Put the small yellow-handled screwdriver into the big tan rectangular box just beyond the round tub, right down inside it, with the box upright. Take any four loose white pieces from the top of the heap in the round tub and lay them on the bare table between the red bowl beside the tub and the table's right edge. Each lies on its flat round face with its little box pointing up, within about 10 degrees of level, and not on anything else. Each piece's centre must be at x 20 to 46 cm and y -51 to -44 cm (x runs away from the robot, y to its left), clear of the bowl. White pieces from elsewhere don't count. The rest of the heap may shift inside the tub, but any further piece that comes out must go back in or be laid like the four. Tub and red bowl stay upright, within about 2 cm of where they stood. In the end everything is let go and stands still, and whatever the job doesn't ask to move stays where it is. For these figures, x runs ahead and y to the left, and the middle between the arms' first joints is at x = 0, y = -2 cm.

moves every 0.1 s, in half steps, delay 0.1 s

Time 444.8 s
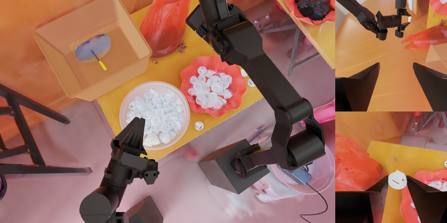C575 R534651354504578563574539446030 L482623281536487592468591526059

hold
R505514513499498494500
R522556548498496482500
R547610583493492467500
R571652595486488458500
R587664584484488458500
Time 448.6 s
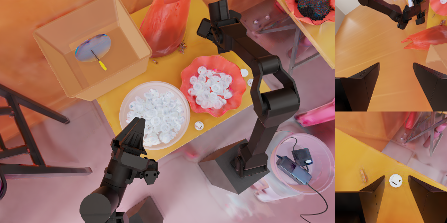C575 R554685375527580554588503452042 L482623281536487592468591526059

R502474500
R500472500
R500470500
R500468502
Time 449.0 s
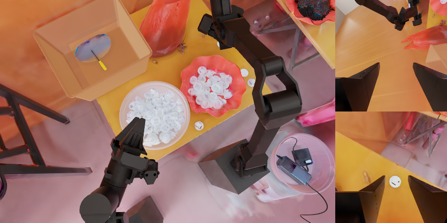C575 R554679375527580554588503452042 L482623281536487592468591526059

R500480500
R500496500
hold
hold
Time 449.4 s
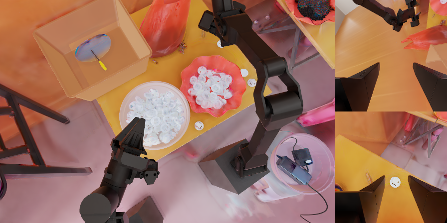C575 R554677375527580555588503452042 L482623281536487592468591526059

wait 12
R488498495498496498500
R457492482493480493500
R417486462485458489500
R381480437478436482500
R364476413476420476500
